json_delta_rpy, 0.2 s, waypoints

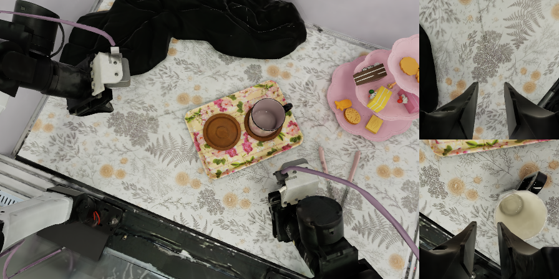R 187 -140 177, 45 38 -81, 59 -80 -4, 26. L 262 273 224, 28 -49 -82, -86 -51 1, 30. Camera 153 2 765, 19 8 -98, 36 -93 0

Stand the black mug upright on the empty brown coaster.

{"right": {"position": {"x": -1.7, "y": -14.6, "z": -6.9}, "rotation": {"roll": -3.2, "pitch": 0.3, "yaw": -4.0}}, "left": {"rotation": {"roll": 0.0, "pitch": 0.1, "yaw": 0.0}}}
